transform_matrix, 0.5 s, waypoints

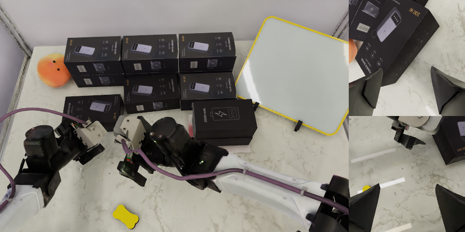R 229 120 167, 23 87 -44, 96 -26 -1, 86. L 325 266 95, 79 -35 -50, -59 -63 -51, 74. Camera -14 -11 850, 46 2 -89, 1 -100 -2
right matrix: 0.125 0.965 0.232 0.229 0.426 -0.263 0.866 0.120 0.896 -0.009 -0.444 0.167; gripper: 0.086
left matrix: 0.132 -0.594 0.794 0.325 -0.696 -0.626 -0.352 0.266 0.706 -0.506 -0.496 0.095; gripper: 0.074

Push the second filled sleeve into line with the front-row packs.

right matrix: 0.124 0.964 0.234 0.229 0.424 -0.265 0.866 0.120 0.897 -0.009 -0.442 0.167
left matrix: 0.616 -0.045 0.786 0.330 -0.077 -0.997 0.003 0.269 0.784 -0.062 -0.618 0.066; gripper: 0.070
